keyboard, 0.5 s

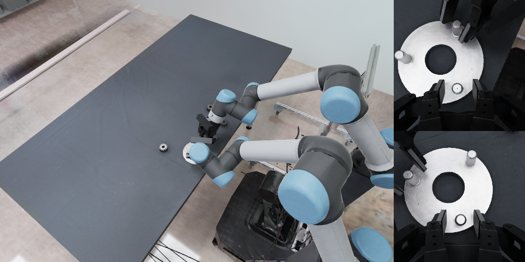R 30 1045 712, -36 90 -25, -57 0 82, 36. L 19 1042 614, 4 90 44, 100 0 -10, 37. Camera 1081, 0 80 60, 100 0 0

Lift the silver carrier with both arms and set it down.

R> x36 L> x37
